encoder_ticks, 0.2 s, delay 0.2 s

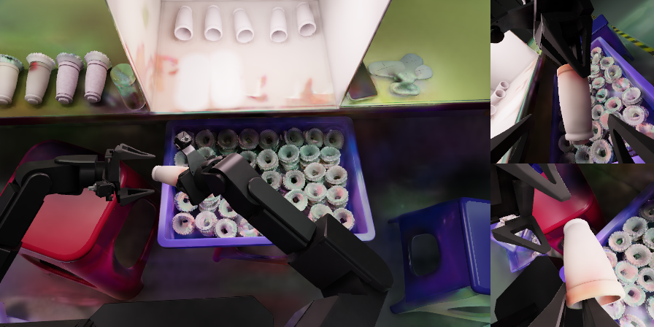R joints -34 35 45 -111 -68 -10 70, 398 -73 26, 20 61 -76, 68 -65 -34, 16. L joints 32 -23 -32 90 -19 -59 25, 424 3 29, 7 -97 -24, -75 11 -65, 79. Camera 107 -176 750, 42 -5 -91, -5 -100 3
1664,2442,2555,788,1278,1930,2840,16,2413,1787,1681,3075,1828,1381,2337,79

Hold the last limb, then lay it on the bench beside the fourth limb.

1664,2442,2555,787,1278,1930,2840,0,2369,1860,1728,3124,1910,1348,2062,80
